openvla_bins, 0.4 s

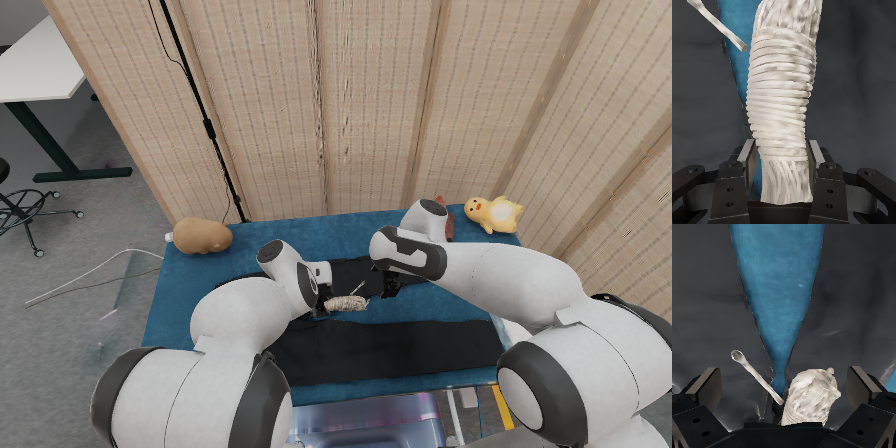R 127 174 1011, -30 65 69, 17 75 -63, 85. L -35 244 1020, 36 56 75, 9 78 -62, 34. Camera 1098, -3 -63 -78

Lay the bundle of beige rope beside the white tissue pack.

119 128 127 127 133 132 255 141 123 130 128 130 132 0
